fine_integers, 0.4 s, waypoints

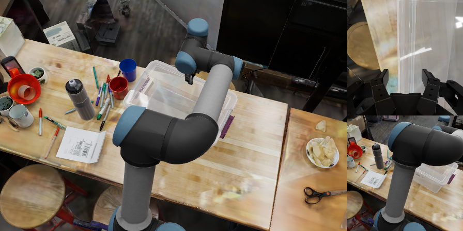R 673 83 173, 0 -1 -100, -97 22 0, 58. Camera -116 -39 1270, 46 12 -88, 26 -97 0
67257,8275,17318,19547,-24511,41,5788

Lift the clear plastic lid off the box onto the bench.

67257,8279,17393,19551,-24520,-60,110
